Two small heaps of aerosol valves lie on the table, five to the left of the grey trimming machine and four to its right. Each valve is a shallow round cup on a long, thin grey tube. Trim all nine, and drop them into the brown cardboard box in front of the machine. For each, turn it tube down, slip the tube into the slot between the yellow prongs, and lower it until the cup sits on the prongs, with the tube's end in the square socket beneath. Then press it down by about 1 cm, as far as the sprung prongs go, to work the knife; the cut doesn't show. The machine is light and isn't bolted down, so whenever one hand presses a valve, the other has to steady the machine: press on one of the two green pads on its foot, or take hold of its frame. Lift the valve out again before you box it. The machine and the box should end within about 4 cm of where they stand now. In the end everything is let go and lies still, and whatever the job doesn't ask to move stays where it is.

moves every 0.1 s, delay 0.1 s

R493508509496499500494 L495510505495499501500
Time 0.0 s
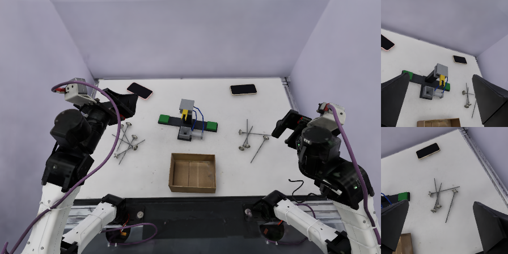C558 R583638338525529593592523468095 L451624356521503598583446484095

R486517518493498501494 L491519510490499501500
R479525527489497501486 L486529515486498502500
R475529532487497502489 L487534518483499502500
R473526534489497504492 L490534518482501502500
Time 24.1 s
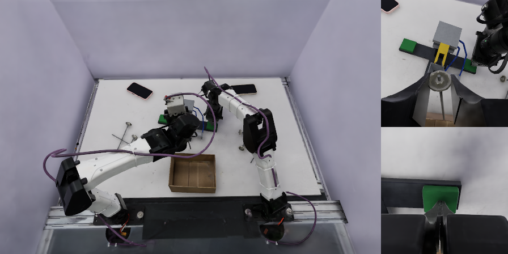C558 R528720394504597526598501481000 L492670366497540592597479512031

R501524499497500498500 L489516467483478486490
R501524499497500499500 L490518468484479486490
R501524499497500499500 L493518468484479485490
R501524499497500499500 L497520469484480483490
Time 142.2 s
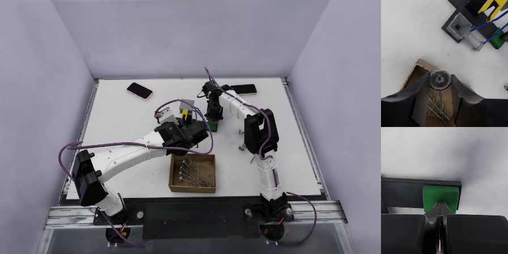C558 R528720394503596528598503481000 L489688348482574565582475551032

R500511500 L506521480489487487490
R500511500 L506525482489488488490
R500511500 L507524484490489488490
R500511500 L508524486491490488490
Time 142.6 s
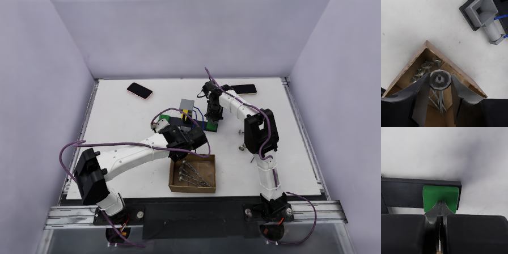C558 R528720394503596528598503481000 L488699341480584551573478565032

R500511500 L512522490493491488490
R500511500 L515517496495493488490
R500511500 L516512500498494488490
R500511500 L516508503499495489490
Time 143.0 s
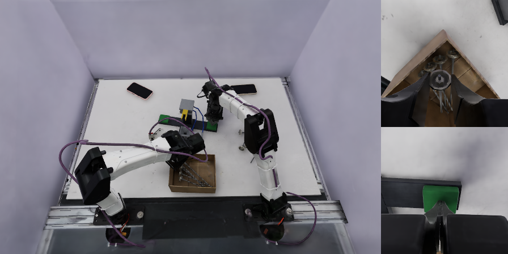C558 R528720394503596528598503481000 L488708335479589540567483573032

R500511500 L514505504500496490490
R500511500 L514502506501497491490
R500511500 L513501506502497491490
R500511500 L513500506502497492490
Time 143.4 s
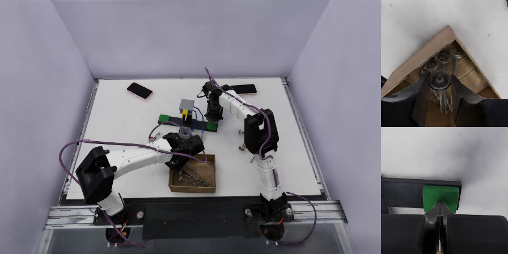C558 R528720394503596528598503481000 L488712334481591535563484576032

R500511500 L513500506502498492490
R500511500 L512500507502498492490
R500511500 L512498507502499493490
R500511500 L511495508503499493490
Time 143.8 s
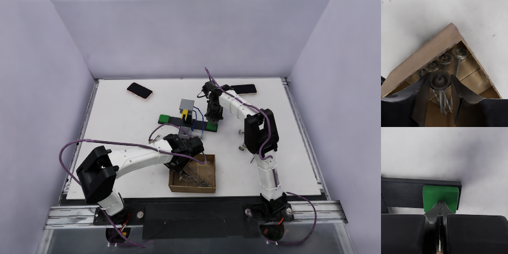C558 R528720394503596528598503481000 L489715333481593533561485578031

R500511500 L512492509504500494514
R500511500 L512491509504500494514
R500511500 L511491509504500494514
R500511500 L511491509504500494500
